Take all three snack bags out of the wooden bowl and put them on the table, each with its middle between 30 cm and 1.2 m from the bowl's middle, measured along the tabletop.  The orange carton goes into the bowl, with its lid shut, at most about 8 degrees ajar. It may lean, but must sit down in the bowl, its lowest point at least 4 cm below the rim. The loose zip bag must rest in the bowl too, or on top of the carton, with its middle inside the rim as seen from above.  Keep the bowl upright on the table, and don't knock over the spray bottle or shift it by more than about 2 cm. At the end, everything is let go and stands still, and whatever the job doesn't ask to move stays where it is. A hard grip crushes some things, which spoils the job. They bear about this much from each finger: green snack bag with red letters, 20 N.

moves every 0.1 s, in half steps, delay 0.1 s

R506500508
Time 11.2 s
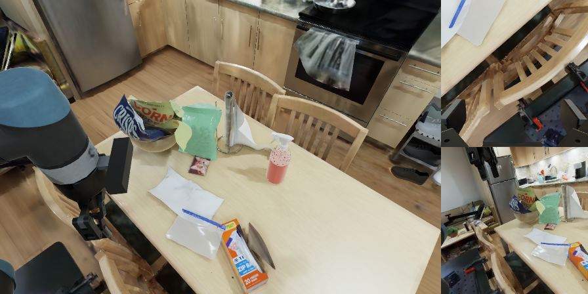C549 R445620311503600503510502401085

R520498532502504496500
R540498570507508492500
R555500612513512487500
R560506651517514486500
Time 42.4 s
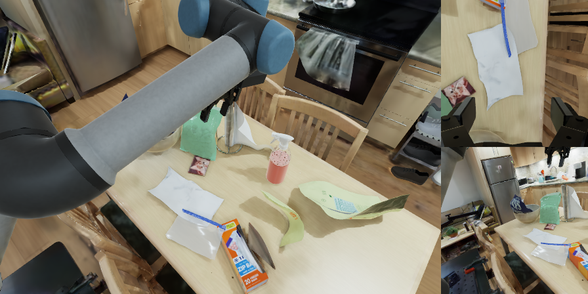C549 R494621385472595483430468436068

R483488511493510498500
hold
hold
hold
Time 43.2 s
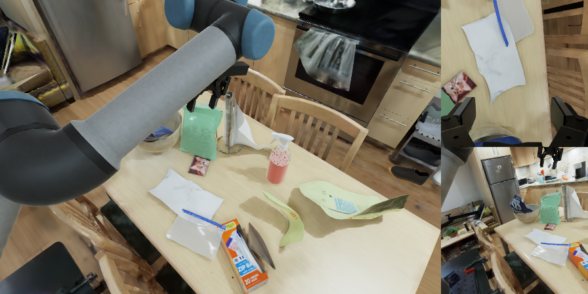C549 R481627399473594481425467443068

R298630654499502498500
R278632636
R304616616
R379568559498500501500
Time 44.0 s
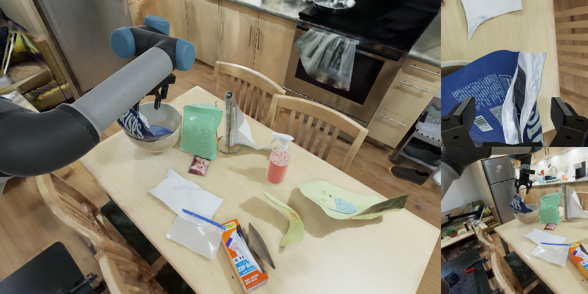C549 R433657433473594480424467444068

hold
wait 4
R496508498
R492520496
R488528494501502502500
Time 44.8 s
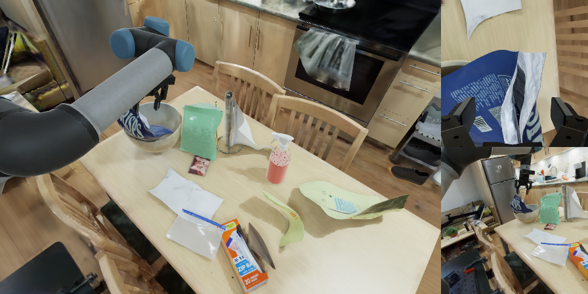C549 R432658433473594480425466444068

R488528494
R488528494
R489528493
R489528493
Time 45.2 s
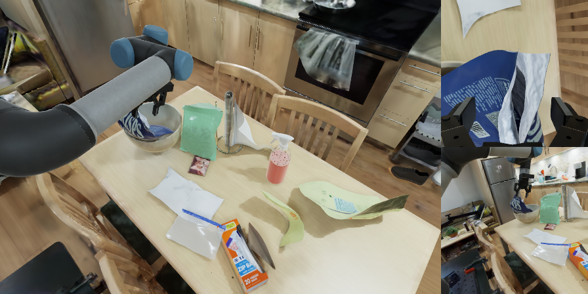C549 R430664431472594481424466444068

R489526493
R488526494
R488526494
R488528494503502500500
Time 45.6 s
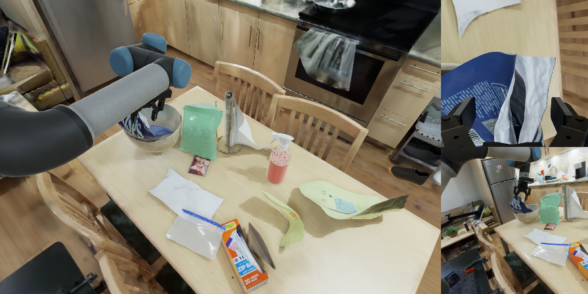C549 R428669430472594481424466444068

R489528493
R492516496500502500460
R499506498500500500460
R501498502500500500460
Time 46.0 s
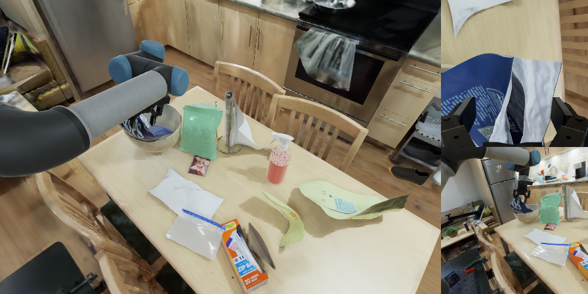C549 R426673429472594482424466445061

R502502499500500500460
R500500500500500500460
R502502499500500500464
R502502499500500500464
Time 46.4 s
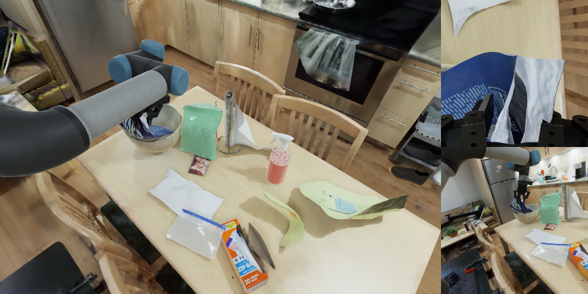C549 R426673429472594482424467445036

R500500500500500500464
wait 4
R502454499
R502410499
R503372500
R501370502
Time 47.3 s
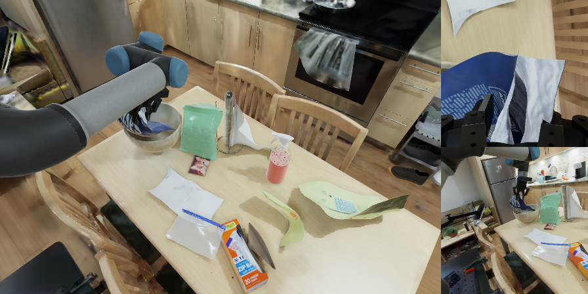C549 R426664429472594481424466445036

R506374495500502497490
R509380485502506496490
R516406472503520490490
R519426462503530485490
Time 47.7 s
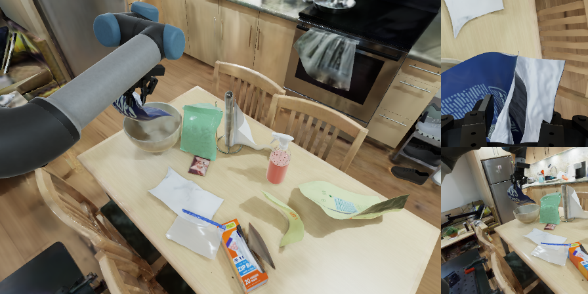C549 R427643427473594482422467447036

R523444454504538479490
R525446450504538479490
R526448446505540481490
R526448446504540482490
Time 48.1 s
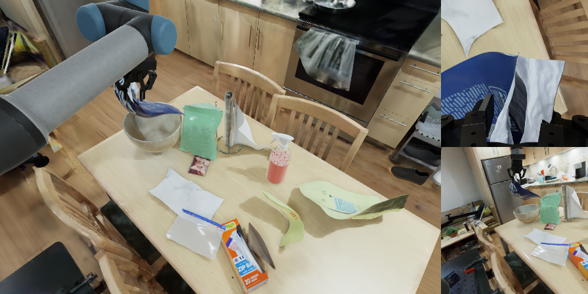C549 R431633419480597489409478465035

R526450446504538479490
R528450448504538479490
R526450446504538479490
R526450446504540482490
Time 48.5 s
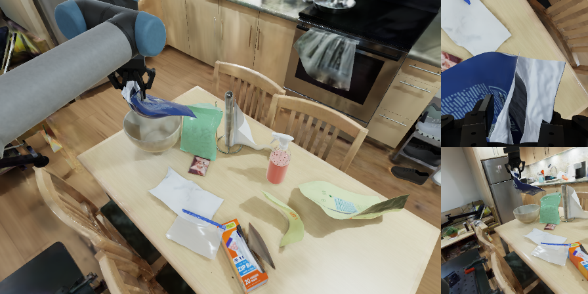C549 R436625410491599495401490488035

R526452446502538480490
R526452446504538479490
R526450446504538479490
R525450445505540481490
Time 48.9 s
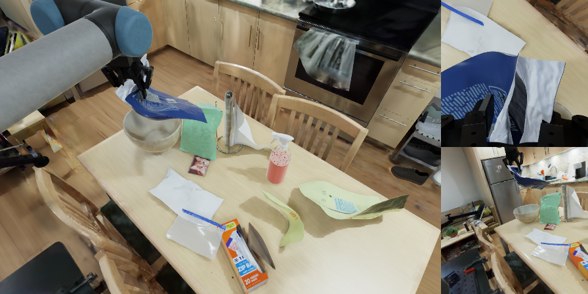C549 R440617400502600497401502512035

R526450446505540481490
R525452445504540479490
R526452446502538480490
R525452445502538480490
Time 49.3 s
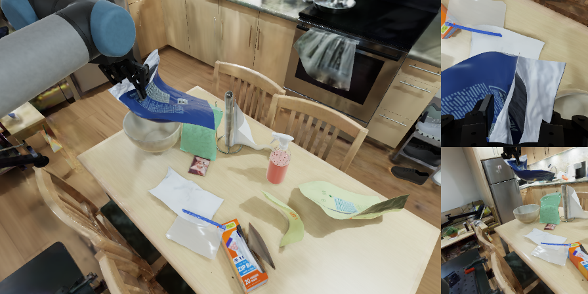C549 R445609390514599498408513537035

R527450443504538482490
R526450442504540479490
R527452443504540479490
R525452445504538479490
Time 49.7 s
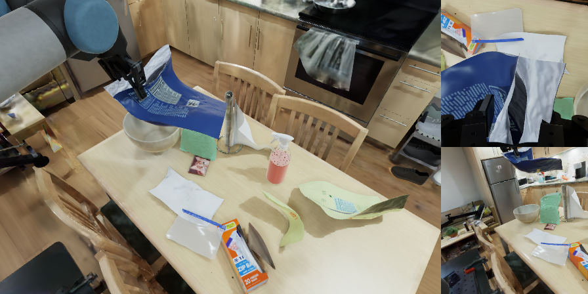C549 R449600380525597495422523558035

R525452445504538482490
R524452443502538480490
R516468462501526489490
R506484482501510494490
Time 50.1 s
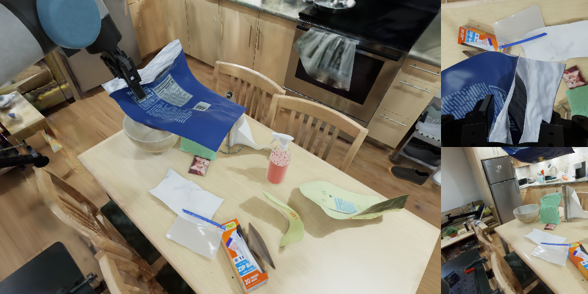C549 R454592371534593489441530575035

R502496499
hold
R502496499
R502496499
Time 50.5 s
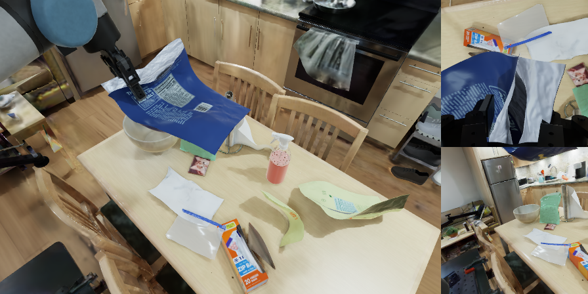C549 R454591369535593489442530576035

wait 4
R508504501
R531518507502502499490
R563542512
R596568516502504499490
R627594512500504500490
R653614504502506499490
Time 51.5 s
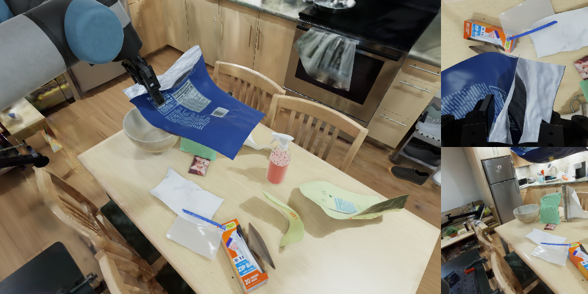C549 R467599371536593489444530577035

R675634490502506499490
R689648471502506499490
R696660448502506499490
R694668424500508497490
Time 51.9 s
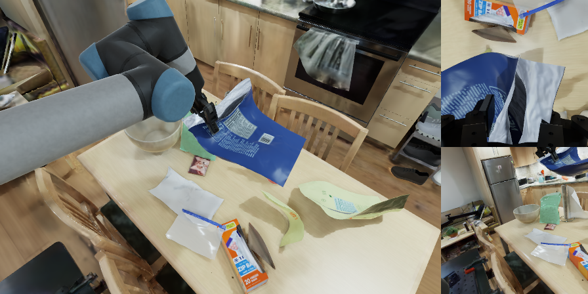C549 R499621368537592489448530580034

R689674400500508497490
R678676381499508496490
R662674363499506496490
R640666352499506496490
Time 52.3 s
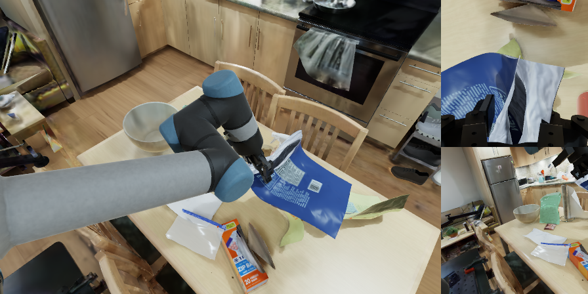C549 R533651350539591488453531582034

R615656346498506497490
R594644348498506497490
R570630356496506495490
R552610372498506497490
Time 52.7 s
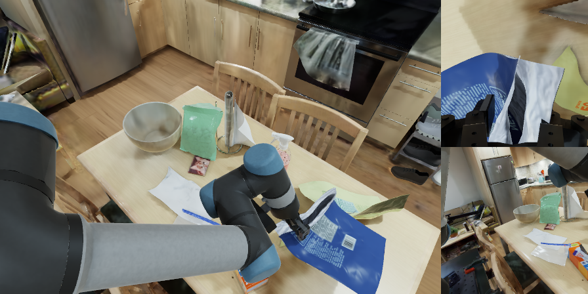C549 R555677322542589485457534584034

R534590394
R521568420497502500490
R507546451
R501526479
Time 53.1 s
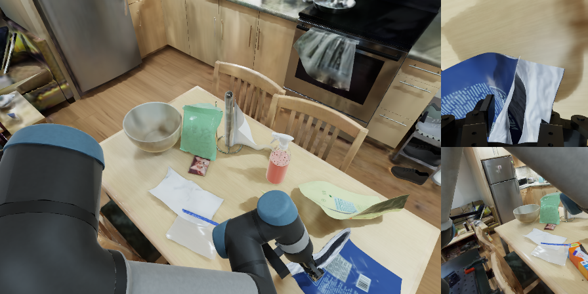C549 R562691304543588482460537584034

R498514497
R496510501
R497508502
R497508502
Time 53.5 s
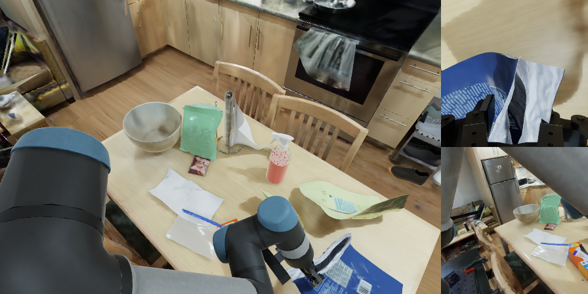C549 R562693302543588482460537584034

R497506502
R498504501
hold
hold
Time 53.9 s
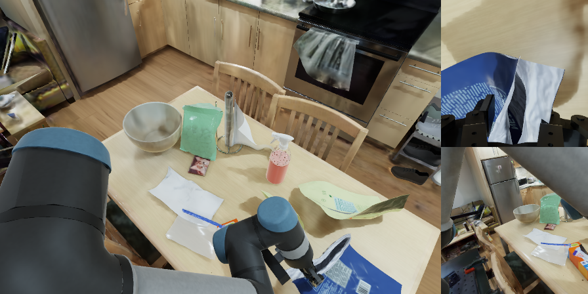C549 R562693302543588482460537584034

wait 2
R498512501
R498524501
R498534501500500497490
R500534500
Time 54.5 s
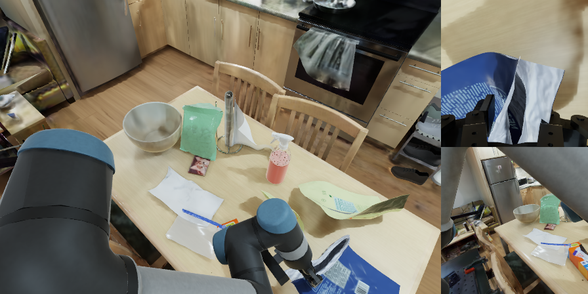C549 R562696302543588482460537584034

R498530501
R488500504500500500539
R476472509498500501539
R466450512498500501539
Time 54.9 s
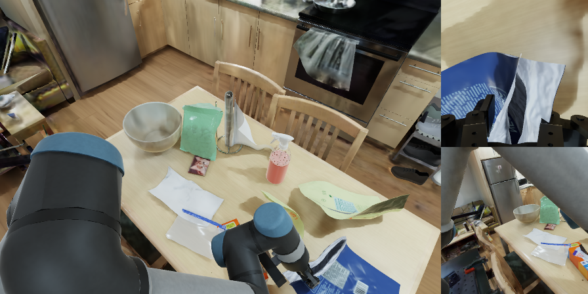C549 R561699303545588482461537584037

R467442513498500501531
R475420510500500500533
R482400506500500500522
R480388500500500500513
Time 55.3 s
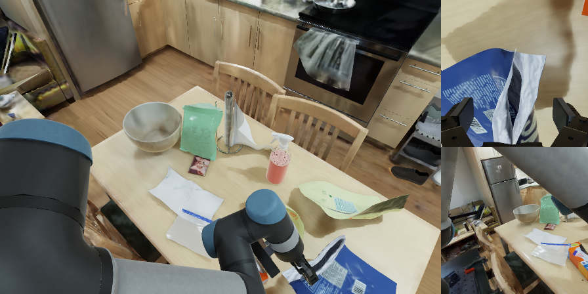C549 R556687305544588482460537584075

R473390498500498500506
R471408495500488510500
R469426493501476517500
R467440490500470523500
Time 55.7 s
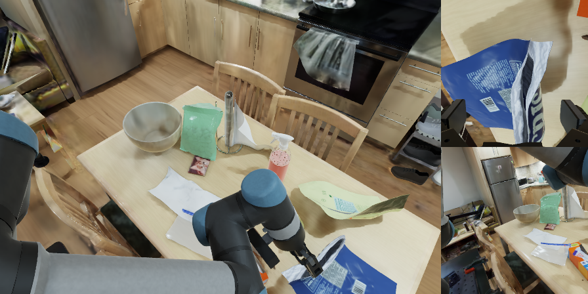C549 R551670304542589484455536582085

R463440488499470521500
R475460491498482514500
R491478495499492506500
R502494499
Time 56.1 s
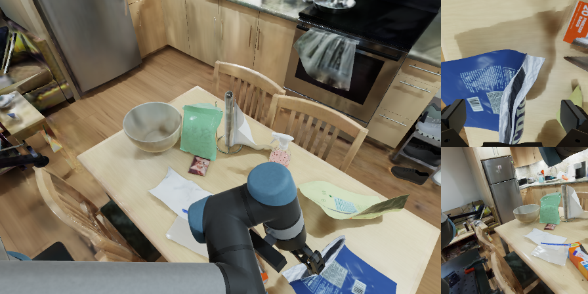C549 R546662303533594489439530574085

R502494499
R502494499
R502494499
R502494499
R502496499
hold
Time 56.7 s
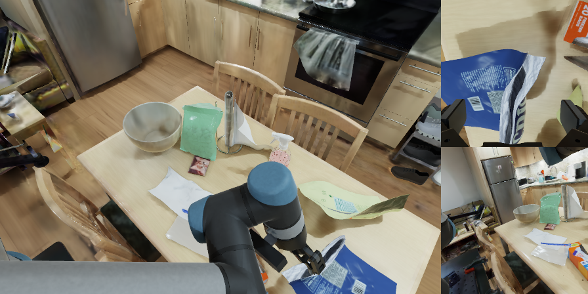C549 R546661303533594489439530574085

R502504503500496503500
R505516513497488510500
R509536528493474521500
R511556543489462531500
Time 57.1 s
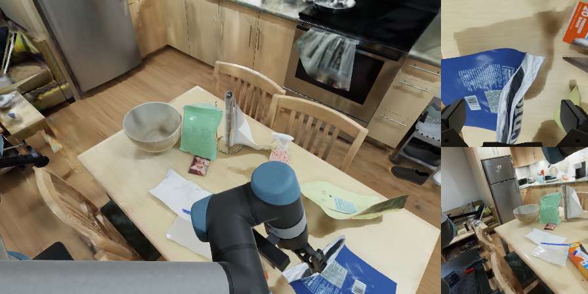C549 R547663304530595490435528571085

R509572557488450540500
R503584566489442547500
R496594572491434553500
R487598574493430556500
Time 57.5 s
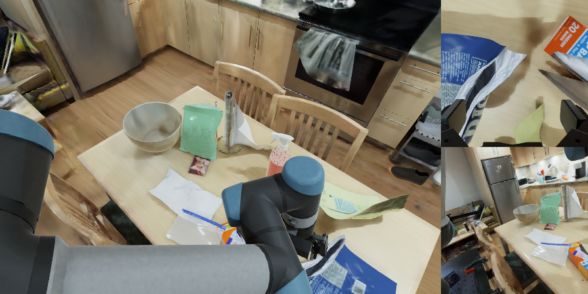C549 R548675314509599489411513544085

R477596574497428558500
R467592572501430560500
R461586566504434558500
R456576560508440555500
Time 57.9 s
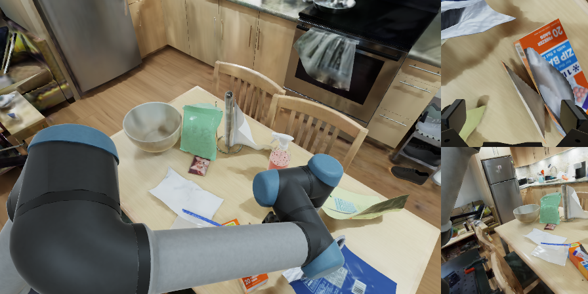C549 R543691327478596485402478502085

R455566550510448548500
R458554541509458541500
R465542530508468532500
R478528520504480522500
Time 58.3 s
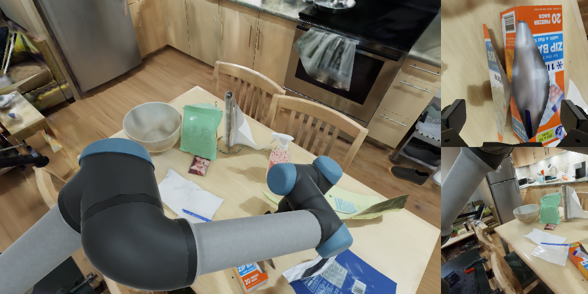C549 R536701335457588480417453471085

R487516510503490510500
R495510504
R496508501
R497504502
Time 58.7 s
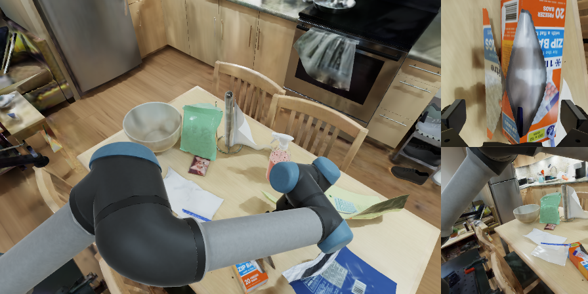C549 R534703337453585479422448465085

R497506502
R497506502
R498504501
hold
hold
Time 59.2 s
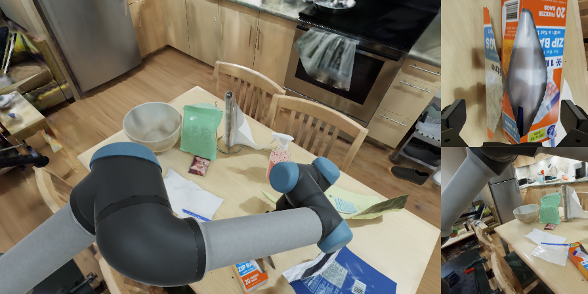C549 R534703337452585478422448464085

R493512498
R487522493
R483528491
R484526490
R487524490
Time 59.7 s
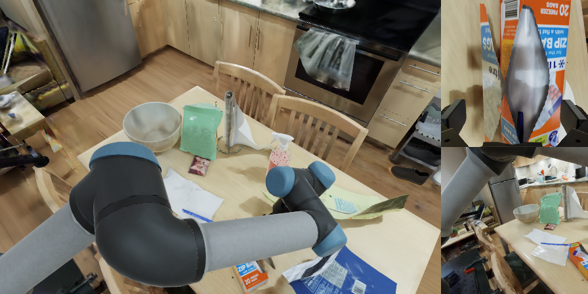C549 R532708336452585478423447464085

R487522490
R490518490
R489518489
R489520489
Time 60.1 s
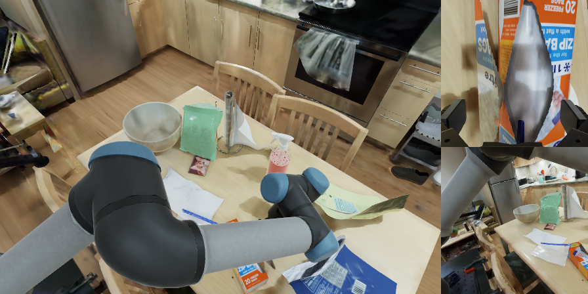C549 R529713335452585478423447464085

R487522487
R489522486
R489520486499500498500
R489520486
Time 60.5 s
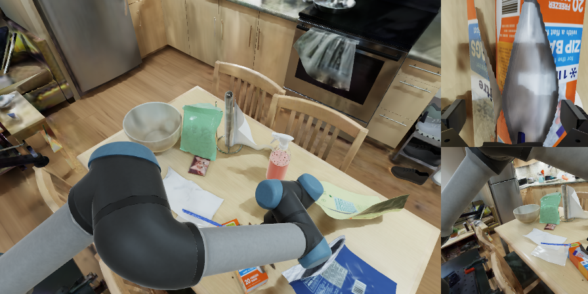C549 R526718333452585478423447464085

R489518489
R490506490505502486500
R490492490510502474500
R490480490516500465500
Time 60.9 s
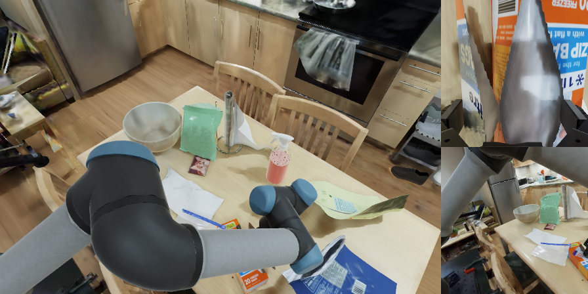C549 R523721332455587479421451464085

R488480491516500465500
R484480490516500465500
R480482488514500466500
R486484488511500476500
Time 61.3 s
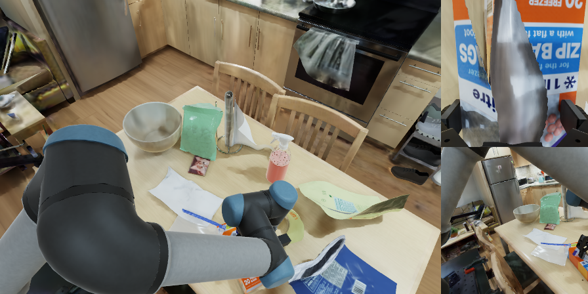C549 R520719330475596488412473460085

R484488490506500485500
R482490486504502492500
R475492484504502492500
R475492484504500492500
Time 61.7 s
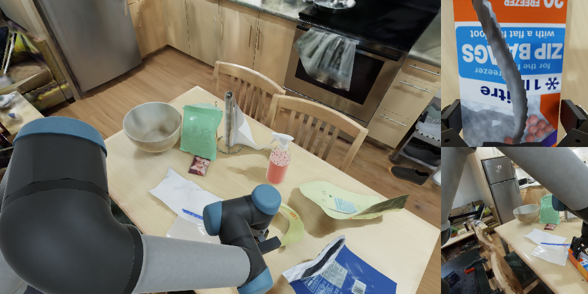C549 R516718328485599493410483459085

R484492490502500493500
R496506495504500492500
R507518499506502488500
R508528501506500485500
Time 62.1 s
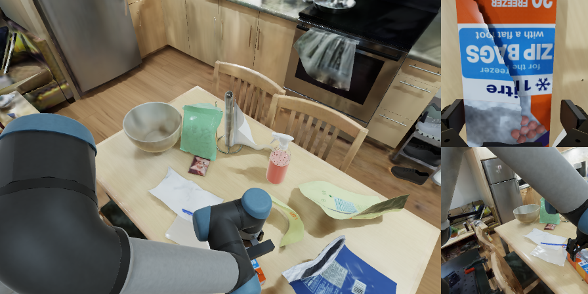C549 R514718327489599495410488459085

R507530499506500485500
R507532499506500485500
R503522498504500489500
R500510497
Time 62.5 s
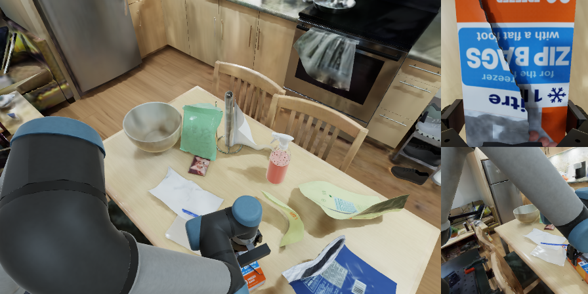C549 R515723328499600499409498458085

hold
R500502497500502500460
R500500497500502500460
R499500498500500500460
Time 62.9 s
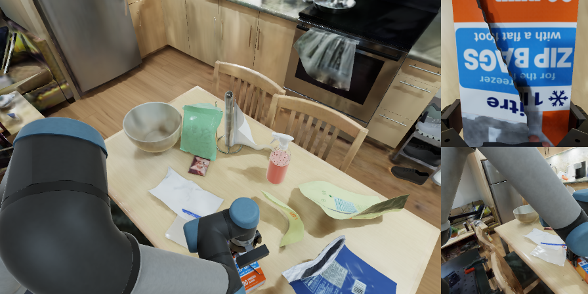C549 R515724327500600499409500459079

R499500498500500500460
R499500498500500500460
R499500498500500500460
hold
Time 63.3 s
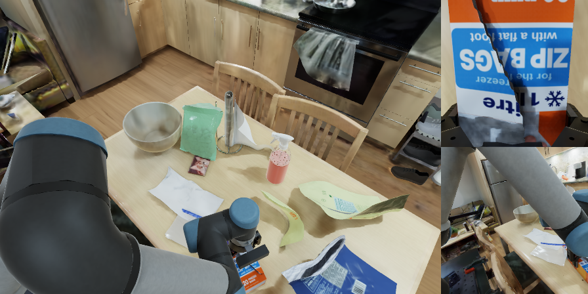C549 R515724327500600500409500459074

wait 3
R509498493
R520494487
R526492485
R528492483
R529492485
R529492485
